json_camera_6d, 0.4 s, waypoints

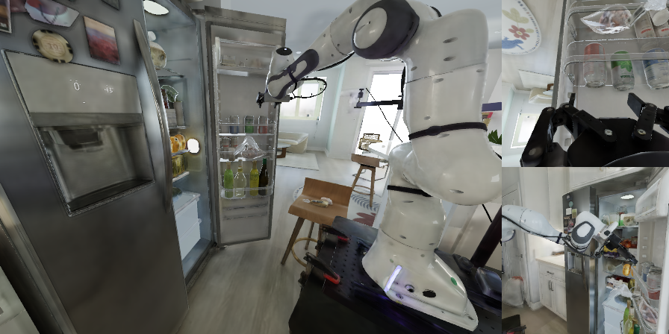R 101 -371 1001, -11 36 93, -99 3 -13, 88. Camera 1203, 3 -95 -31
{"arm": {"position": [0.101, -0.371, 1.001], "rotation": [0.075, 0.932, -0.353, -0.991, 0.031, -0.130], "gripper": 0.088}}

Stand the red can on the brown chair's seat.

{"arm": {"position": [0.086, -0.328, 1.111], "rotation": [0.114, 0.937, -0.331, -0.977, 0.046, -0.207], "gripper": 0.088}}
